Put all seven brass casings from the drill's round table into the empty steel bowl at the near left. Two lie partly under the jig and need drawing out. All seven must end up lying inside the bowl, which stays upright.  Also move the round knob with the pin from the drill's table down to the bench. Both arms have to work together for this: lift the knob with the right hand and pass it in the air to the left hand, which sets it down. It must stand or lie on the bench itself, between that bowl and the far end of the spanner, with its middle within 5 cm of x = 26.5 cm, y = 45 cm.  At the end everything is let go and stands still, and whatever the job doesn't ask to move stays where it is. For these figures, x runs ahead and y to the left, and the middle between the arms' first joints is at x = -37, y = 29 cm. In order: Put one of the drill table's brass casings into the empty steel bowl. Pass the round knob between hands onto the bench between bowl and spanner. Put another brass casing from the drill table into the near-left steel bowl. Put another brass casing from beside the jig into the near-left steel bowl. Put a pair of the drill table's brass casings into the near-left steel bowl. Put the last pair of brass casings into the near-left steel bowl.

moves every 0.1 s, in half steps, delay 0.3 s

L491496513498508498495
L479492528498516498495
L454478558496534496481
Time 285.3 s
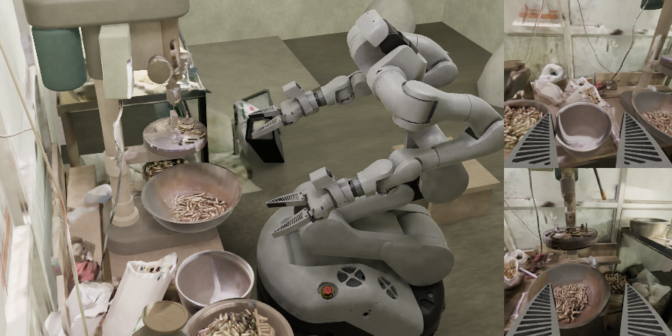C535 R499766707407537493492497600119e661718703 L513776584407536496496499600119e671719602

L436468584495548493484e431610381
L418454603494558495475e372642347
L413452612492564495482
L410446608490562497474
L406446602490562497483
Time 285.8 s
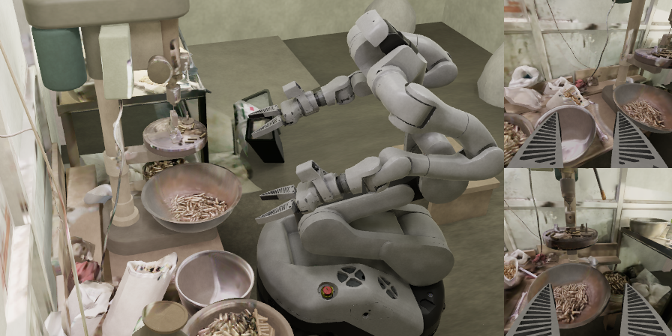C535 R499766707407537493492497600119e661718703 L504773597411542520523500597091e659733586

L407448596490562497476
L407450590490560497484
L407450590492554499478
L405450590494552501486
L409448596499548506485e325406482
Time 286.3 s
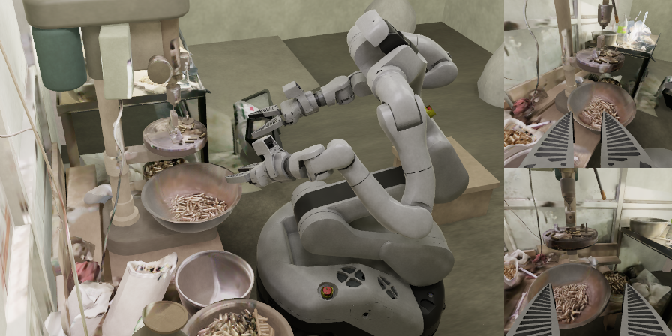C535 R499766707407537493492497600119e661718703 L485764627440549563573500569045e603751551

L409446598505544507492e344414510
L416452607513538507494
L419452615519532510500
L435466620521528510500
L443472619521524508500
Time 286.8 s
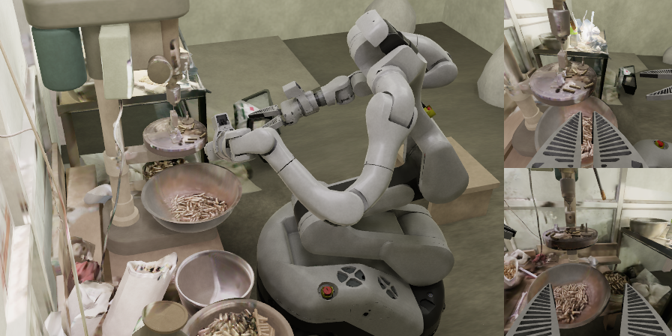C535 R499766707407537493492497600119e661718703 L466757655476549584596498529017e556733546

L461492599516516505500
L474508580508510505500e457484552
L489514553504506502500e473484528
L489504529
L495500514
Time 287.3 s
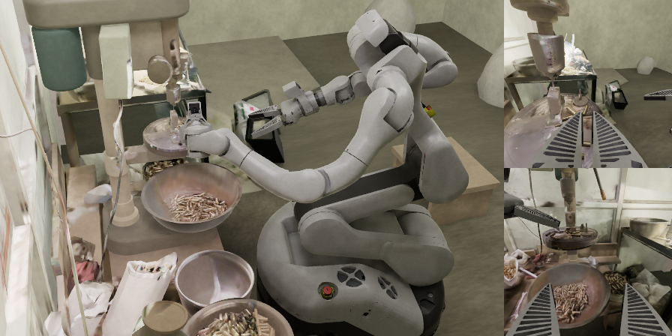C535 R499766707407537493492497600119e661718703 L453755682492535593600501508016e536729563

L499498506
hold
hold
L497502508
L495506514
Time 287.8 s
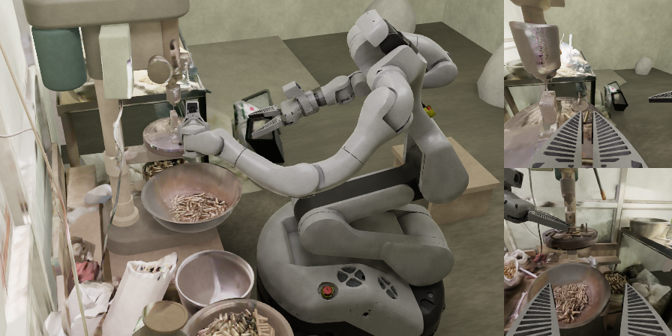C535 R499766707407537493492497600119e661718703 L452756688493534594600502507016e532727567

L492516517
L492526521
L495524516
L497516508
L498512502
L500510500
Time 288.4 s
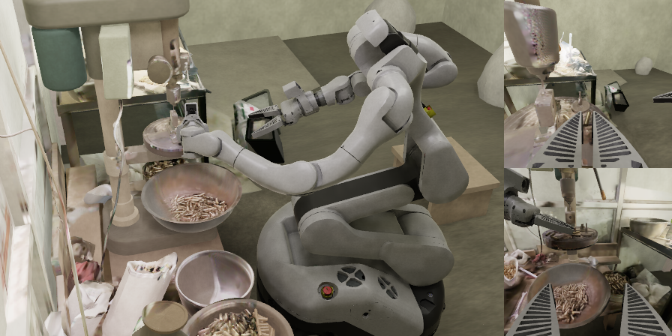C535 R499766707407537493492497600119e661718703 L450759692493533594600502506016e531727570

L500508500500498500495e501494490
L500506500500498500495e499492490
L499502494498498500495
L498502496498500500495
L500502498500500500495
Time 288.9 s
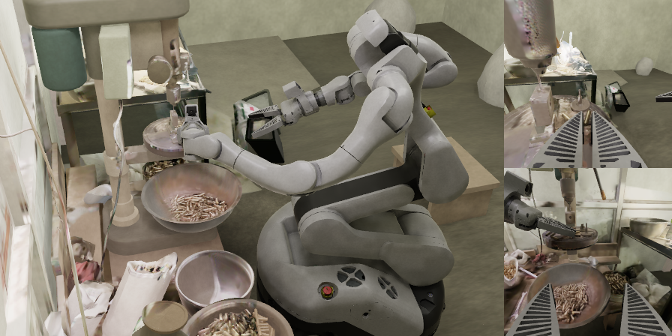C535 R499766707407537493492497600119e661718703 L450761693493533594600502507013e531727570

L500502500500500500495
L500502500500500500495
L500500500500500500495
L501488492500500500507
L501474484
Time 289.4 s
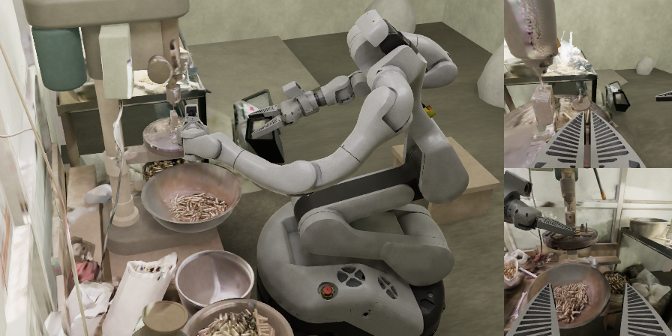C535 R499766707407537493492497600119e661718703 L450761692493533594600502507007e531726569

L513462449496494500500
L526462418490488497500
L540488391484482495500
L549506378482478494500
L552520372479478492500
L554530372477478490500
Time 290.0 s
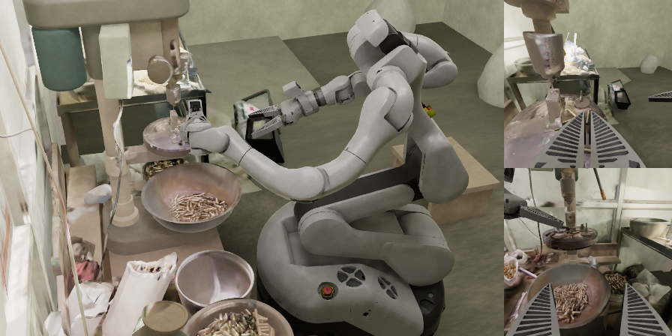C535 R499766707407537493492497600119e661718703 L453754680487537592599502513007e537725559

L548540376477478490500
L546554378477480490500
L537566381475482488500
L533576385475484486500
L526580390475484484500
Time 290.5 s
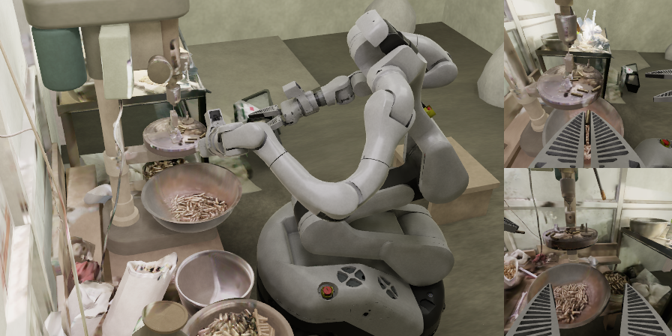C535 R499766707407537493492497600119e661718703 L464757649472554580594501533007e555723540

L524586394475484484500
L518588395475486486500
L514592397475486484500
L512592397475486484500
L510586396475486486500
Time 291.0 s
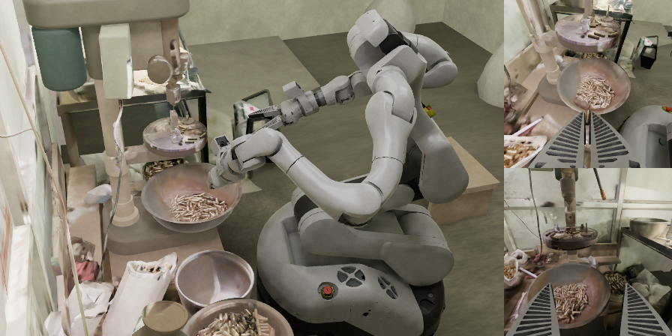C535 R499766707407537493492497600119e661718703 L471776621470573562589498546007e565717532

L507590402477486486500
L505594408479488488500
L501602420483490490500
L499606430485490491500
L495616447489492493500
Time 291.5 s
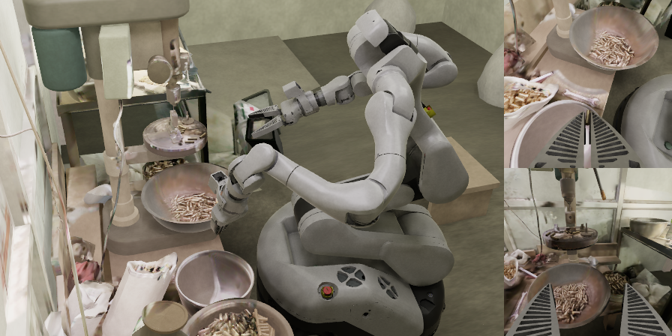C535 R499766707407537493492497600119e661718703 L474801596475588541583497556007e565714531

L490618461492494495500
L492620477
L491616487
L492598495
L494580499
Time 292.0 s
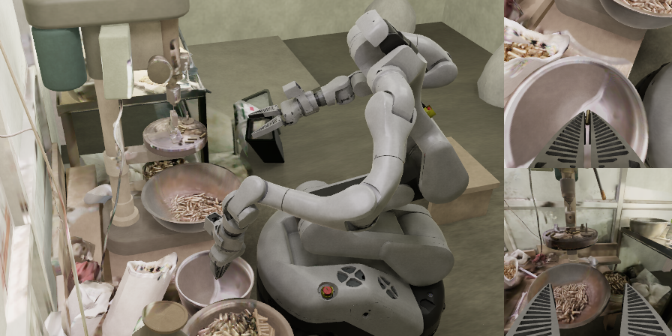C535 R499766707407537493492497600119e661718703 L474830581478593529578499562007e562720535

L494550503
L496532504
L496514502498500500516
L498504502498500500516
L498498500500500500510
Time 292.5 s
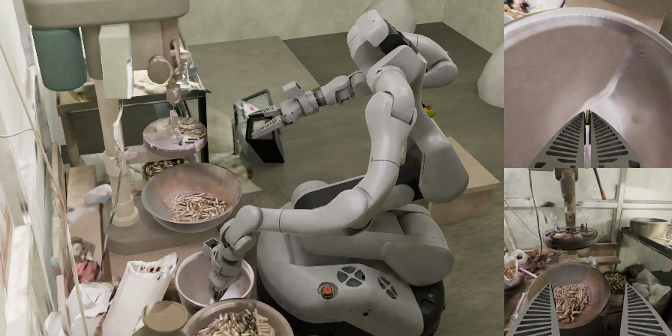C535 R499766707407537493492497600119e661718703 L472850579479593529578499562007e559728540

hold
hold
hold
hold
hold
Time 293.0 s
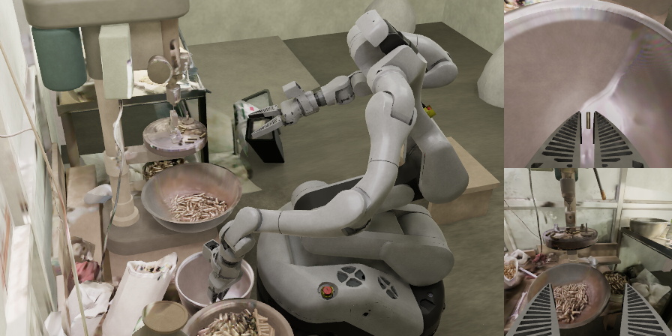C535 R499766707407537493492497600119e660720704 L472851579479594528578499562021e558728541

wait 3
R486492503500494502495 L500484500
R471484505498488504495 L502468500
R435464506495474512480 L508430505
R407448509495464516482 L513402507
R384434511492456519473 L513382513502500502500
R374426512492452521481 L514374521504500502500
R371436506494458520478 L517378538506500505505
R372450496496464518487 L513382549509500507505
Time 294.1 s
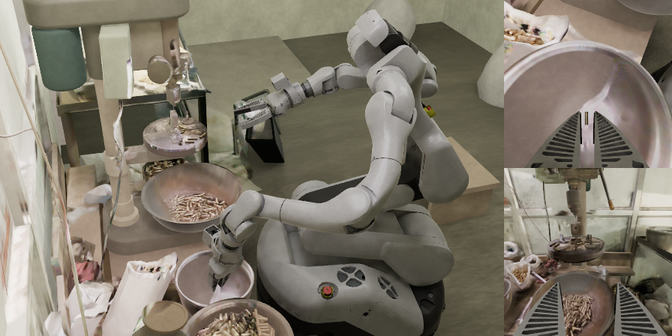C535 R487759710409530472471500596088e646740715 L473835581478593529578499562021e561723537

R395476484499476514492 L516394566513500509508
R418494472499488508500 L513402576515500511506
R450504477502496504500 L516418592519500514509
R469502489 L514424606521502514507
R484502495 L520434614523502514510
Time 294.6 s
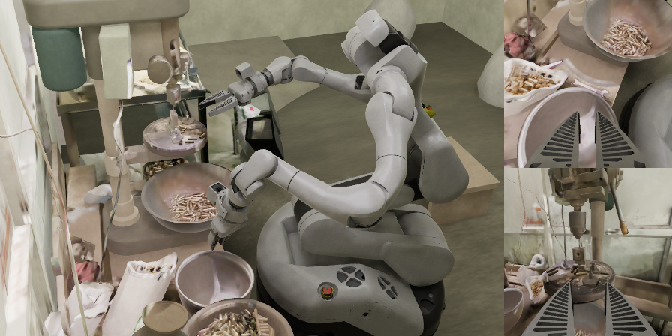C535 R461751709419517445444499583057e608759739 L473802593470588537578500562028e567717531

R494500499 L511428616525502516508
L512434612523502516510
L507434603521500516507
L506446585519500512507
L506456567515502509505
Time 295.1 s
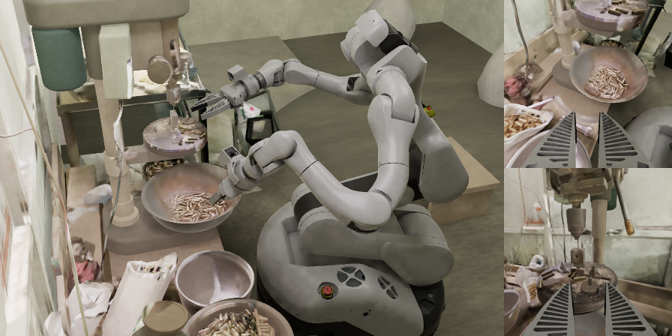C535 R456751706419517444443498582057e602760739 L474780618457573553578501562042e572726534

L508472547509502507500e499512506
L507482531506502505500e500496498
L503494512
L503500506
L506502505
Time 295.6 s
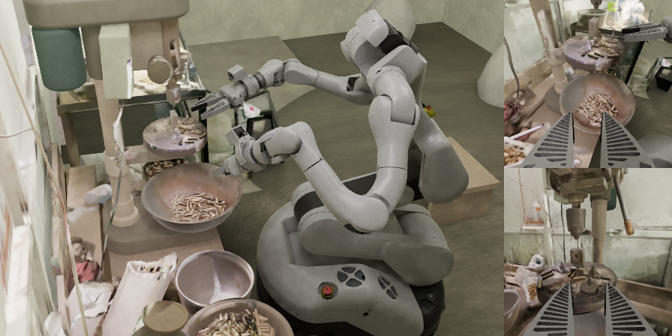C535 R456751707419517444443497582057e602760739 L474769635450561561578501562049e573733537

L504500504
L504500504
L506502505
L504502502
L504502502
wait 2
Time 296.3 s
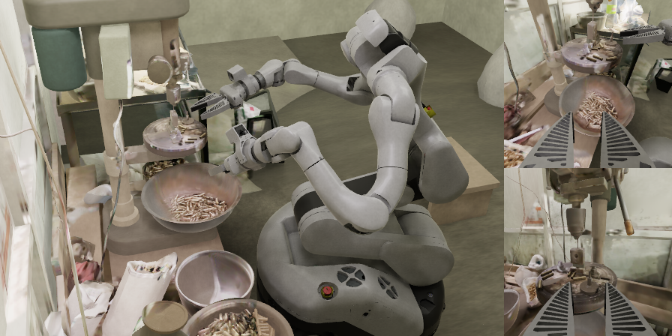C535 R456751707419517444443497582057e602761739 L474768636450561562579502562049e573732537

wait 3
R488504495
R479508488
R473506485
R469508483
R471510485
R473510487
R485508493
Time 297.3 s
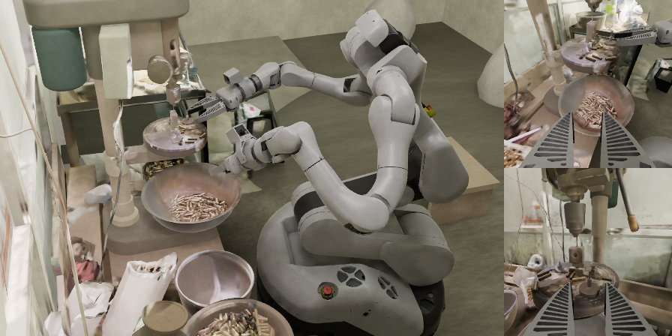C535 R451753704419517444443498582057e599761738 L474768637450561562579501562049e573733537

R494502499
R500502502498500500495
R500504500498500500495
R500504500498498498495
R502502498500498498495
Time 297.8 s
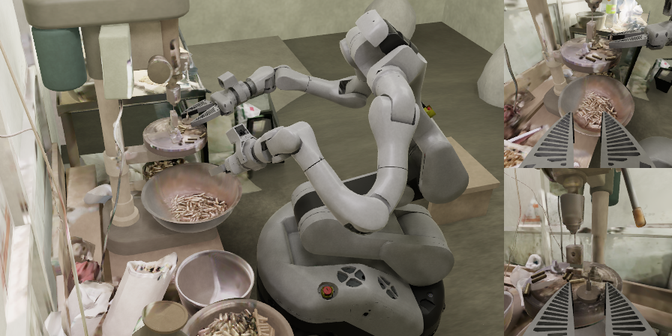C535 R447755702419516444443497582055e595762737 L474768637450561562579501562049e573733537

R502502500500500498495
R502504500500500500495
R502502502500500500495
R502502502500500500495
R500502500500500500495
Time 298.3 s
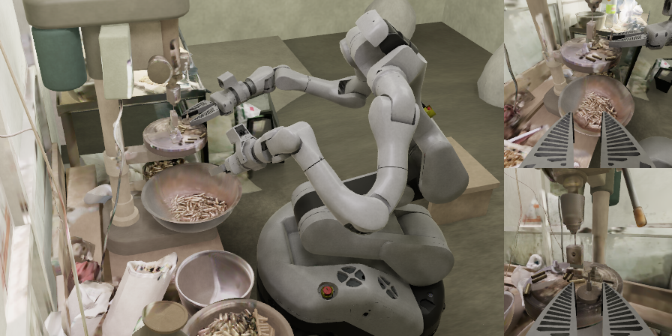C535 R447755701419516443442498582045e595762738 L474768637450561562579501562049e573733537

R500502500500500498495
R506488503500500498495
R510474505500500500507
R536460483500496502500
R560452461498494500500
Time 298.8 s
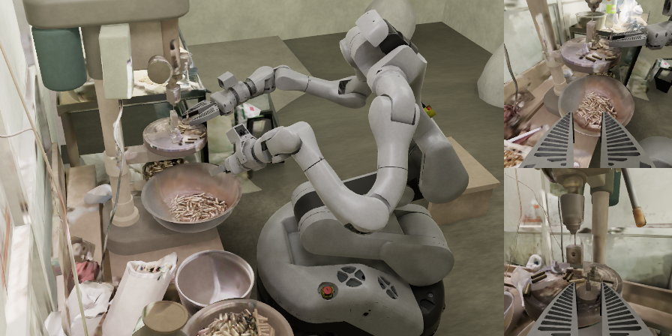C535 R447755702419517443442498582041e596762737 L474768637450561562579501562049e573733537

R580476437498490500500
R590502418500486500500
R585518405500486500500
R576526399500486500500
R552538396500486500500
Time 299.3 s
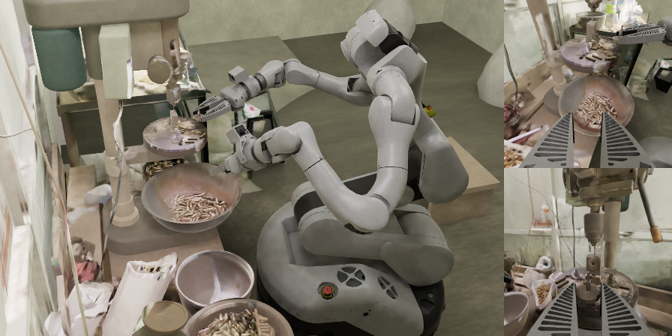C535 R460748694422517440439498579041e604761737 L474768637450561562579501562049e573733537

R532548394500488502500
R509554398500490502500
R495558403500490502500
R486554408500490504500
R482550412500492504500
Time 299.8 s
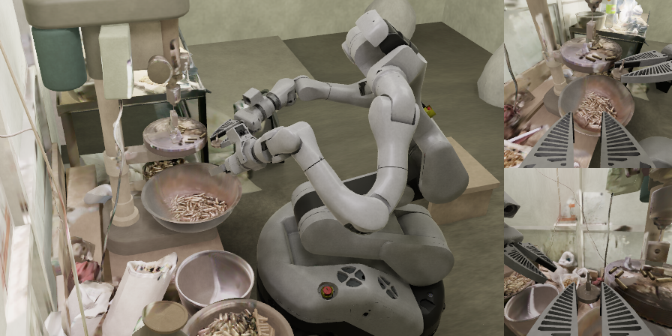C535 R475760666430517430429499571041e615759732 L474768637450561562579501562049e573733537

R482538430500494504500
R483526444500496504500
R487514463
R492504475498498502500
R495498487
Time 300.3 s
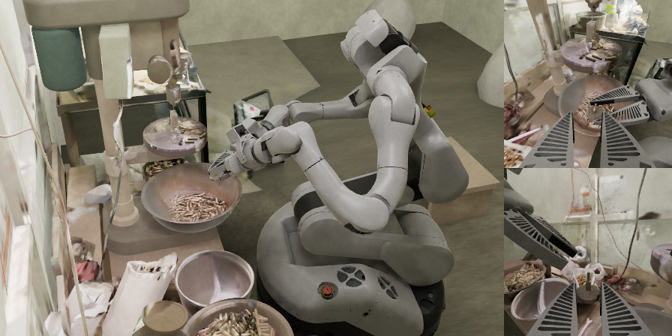C535 R473775645436517425424498565041e609763726 L475768637450561562579501562049e573733537

R496494496
R498492496
R500490496
R500490496
R500492496
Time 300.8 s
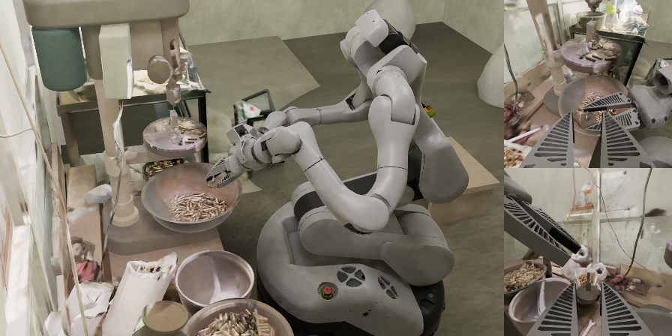C535 R472778641436517425424499565041e607764724 L475768637450561562579501562049e573733537

R500492496
R500496498
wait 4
L493508507500500500495
L487518515500500500495
L474520516500498500495
L470524519500498502495e478482496
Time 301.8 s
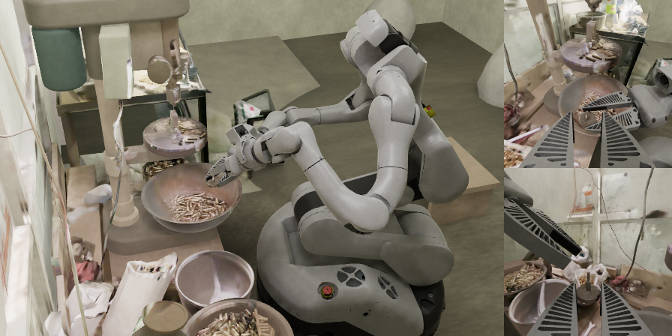C535 R472777641436516425423498564041e607764724 L475769637451561562579501562049e572732537

L474514516502498502495e483472488
L478504500500498502495
L486500497500498502495
L490496497500498502495
L492496497500498502495e497476488
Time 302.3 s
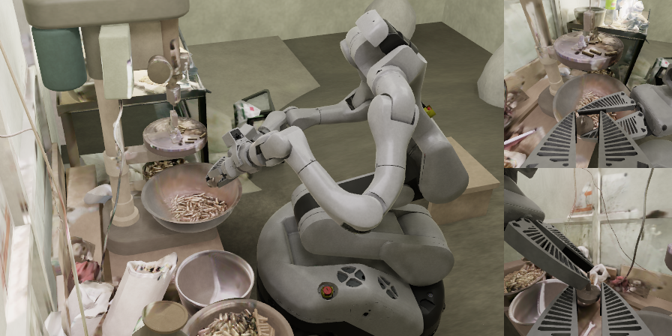C535 R472777641436516425423498564041e607764724 L472775642451561562579500561039e569731537

L494498497500500502495e497476488
L487496489500498502495
L491496493500498502495
L500502498500500500495
L498500498500500500495
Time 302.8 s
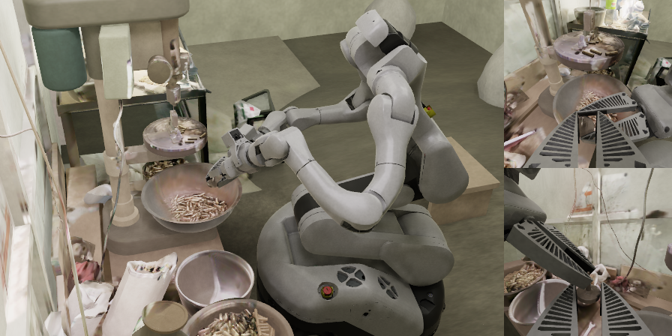C535 R472777641436516425423498564041e607764724 L471775643451561562579501562029e568728536

L500500502500500500495
L500498502500500500495
L500498502500500500495
L500500500500500500495
L502500500500500500495
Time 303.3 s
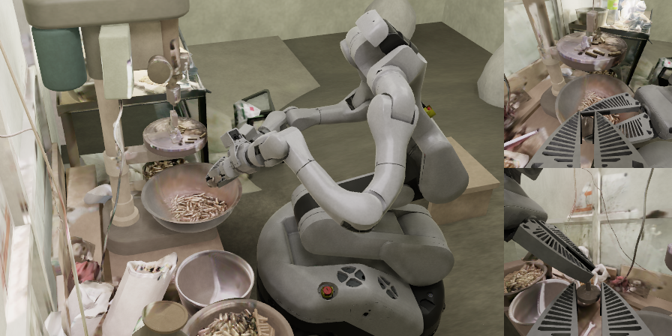C535 R472777641436516425423498564041e607764724 L470775642450561562578501562020e568728536

L502500500500500500495
L500500500500500500495
L500500500500500500495
L500500500500500500495
hold
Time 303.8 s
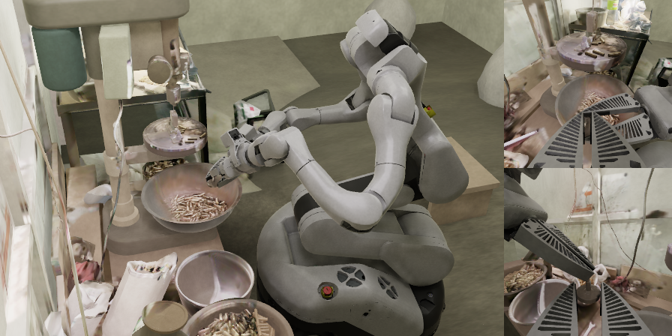C535 R472777641436516425423498564041e607764724 L470775642450561562578501562009e568728536

hold
hold
R500500500500500500519 L502500502500500500507
R500500500500500500519
R500500500500500500511
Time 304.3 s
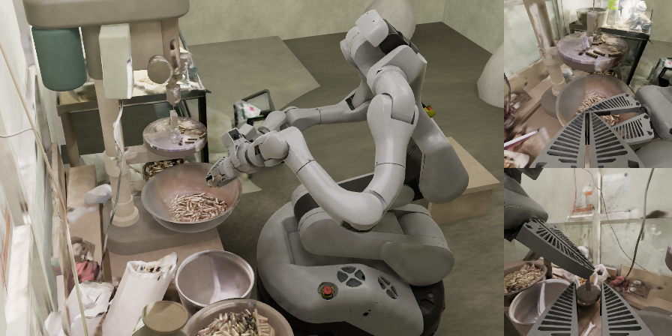C535 R472777641436516425423498564041e607764724 L470775642450561562578501562003e568728536

hold
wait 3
R509498511
R518494522
R535488553502502498500 L489512493500496498500e497484494
R549482575505506494500 L477524486500490498500e492486495
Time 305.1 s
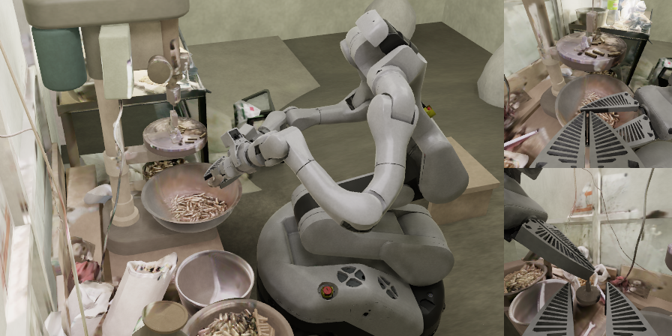C535 R472777641436516424423498564059e608764725 L470775642450561562578501562003e568728536

R554480591509512487500 L441546464498478500500
R551478599512518481500 L423570459496470498500
R545476603516522479500 L422596457495464493500
R541474604516524477500 L425608459493462493500
R539474600514524477500 L451626469487464491500
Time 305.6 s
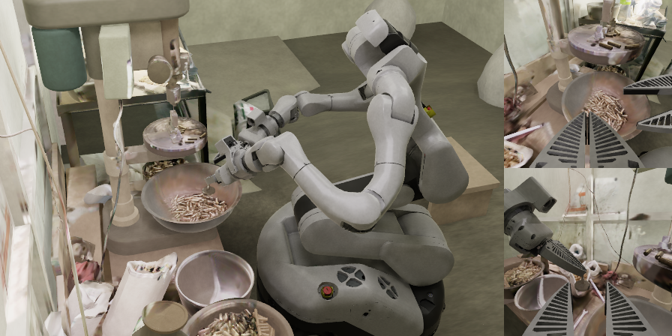C535 R480770658432522430428498569059e618758731 L463783638445562555571501570003e566729538

R537474596514522479500 L474634479483466488500e471558574
R529478577512518483500 L482634476465472487500e448542586
R523482560509516487500 L473624465451478489500
R514486541507510493500 L456592460442490495500
R508490525504506496500 L450574457436498494500
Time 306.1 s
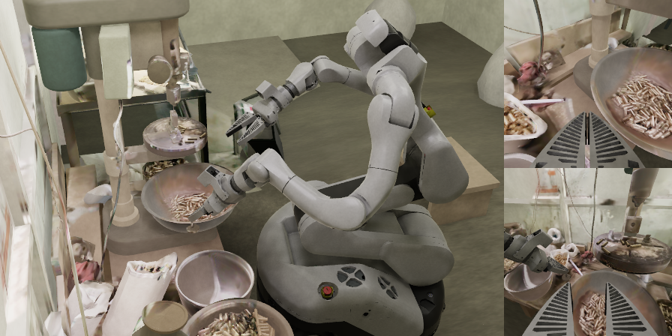C535 R487763683425543449443499582059e627753734 L451815628437573526546508589003e559743554

R505496513 L444552455438500496500
R502498504e502490520 L446542459444502497500
Re504488524 L449534461458502498500
R502504504 L453528466472502501500
R502504502 L459522470484500503500
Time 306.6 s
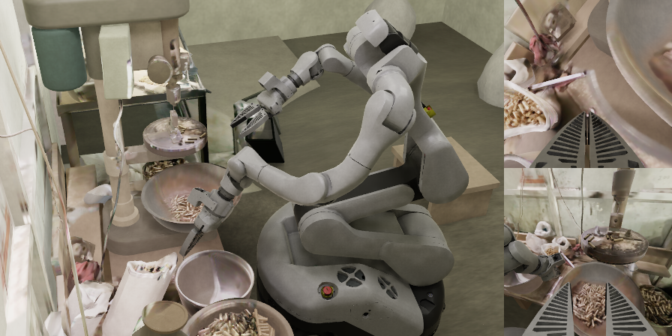C535 R489760691424549456449498586059e625754734 L443839616442579479543551575003e539742582

L466520473492500501500
L474510481
Re504488522 L481504486
Re504486524 L489504493
L494504495
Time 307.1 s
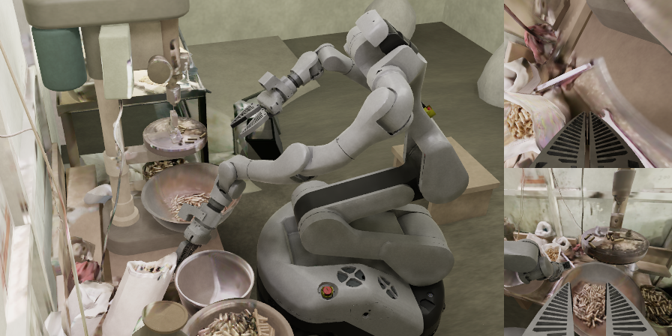C535 R489760691425549456449498586059e625752737 L435848608443574465544564563003e529733602

L498504496500500500533
L498504496500500500533
L496500496500500502518
Re503490516 L496498498
Re501492514 L498498496
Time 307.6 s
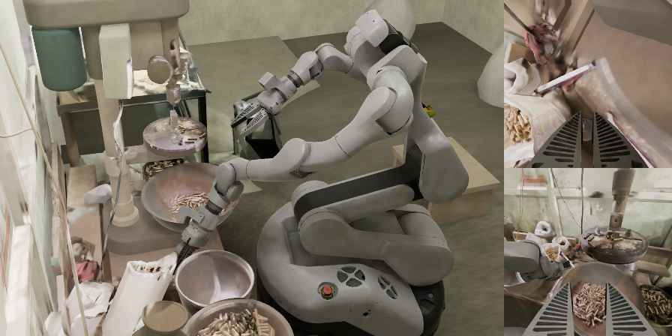C535 R489760691425549456449497586059e626751739 L434849608442574465544564563025e529731605

L499500494
L498500496e497496506
hold
L494494499
hold
